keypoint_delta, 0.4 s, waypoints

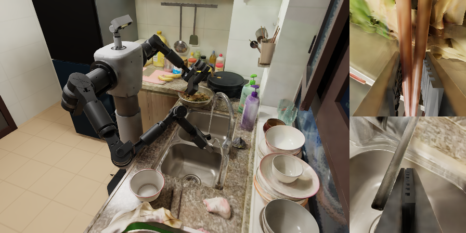R 193 790 838, 69 69 -21, 1 -29 -96, 0. L 87 784 1475, -48 81 34, -4 36 -93, 15. Camera 842, 0 56 83, 100 0 0

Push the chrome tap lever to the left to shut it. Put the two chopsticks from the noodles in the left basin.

R499501504502499502502499502 L501501500499493514497503486
